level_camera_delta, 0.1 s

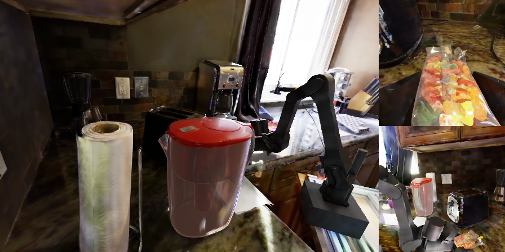R 180 400 768, -81 37 46, 50 1 87, 86. Camera 412, 3 37 93, 100 -7 0

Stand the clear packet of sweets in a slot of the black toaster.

R506499496501500501500
